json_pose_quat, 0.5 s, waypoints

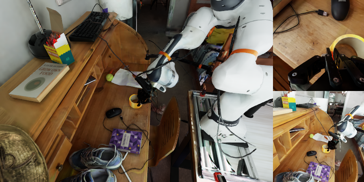R 432 -110 216, 43 38 -82, 66 -75 0, 12. Camera 327 443 925, 15 -68 -72, -98 -21 0
{"arm": {"position": [0.432, -0.110, 0.216], "rotation": [0.107, -0.891, -0.336, -0.284], "gripper": 0.012}}

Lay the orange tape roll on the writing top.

{"arm": {"position": [0.429, -0.108, 0.212], "rotation": [0.107, -0.889, -0.345, -0.281], "gripper": 0.004}}
